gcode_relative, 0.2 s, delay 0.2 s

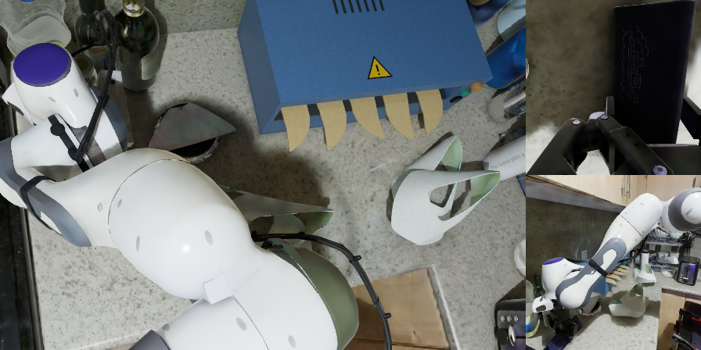R 616 338 10, 0 0 -100, -98 -18 0, 63. Camera 301 203 953, 27 -23 -94, -6 -97 22

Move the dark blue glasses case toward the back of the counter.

G91 G1 X-1.5 Y0.0 Z0.9 A0.0 B0.0 C0.0 S75.7
